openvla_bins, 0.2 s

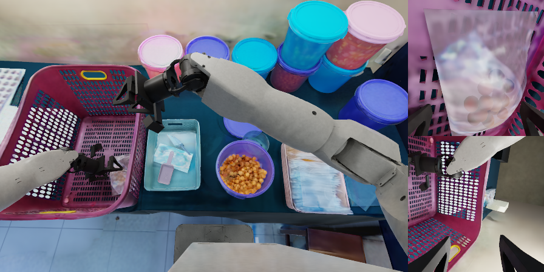R -209 -81 530, -89 31 34, -43 -28 -86, 49. L -400 158 883, 46 38 81, 86 -41 -30, 89. Base. Head 0 66. Camera 896, 0 -41 -91

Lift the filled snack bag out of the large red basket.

128 128 128 128 128 128 142 128 129 130 127 129 127 254 128 128 128 128 128
